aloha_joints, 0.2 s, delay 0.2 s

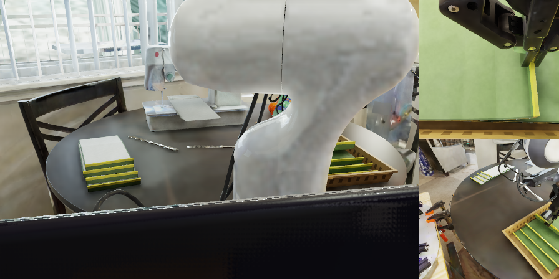R joints -22 34 -7 -113 9 146 52, 530 -295 60, 0 2 -100, -100 -6 0, 4. Camera -407 143 433, 93 -14 -34, -15 -99 0
[-0.389, 0.591, -0.116, -1.976, 0.163, 2.545, 0.911, 0.04]

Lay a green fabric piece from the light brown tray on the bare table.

[-0.353, 0.356, -0.151, -1.934, 0.087, 2.284, 0.983, 0.00]
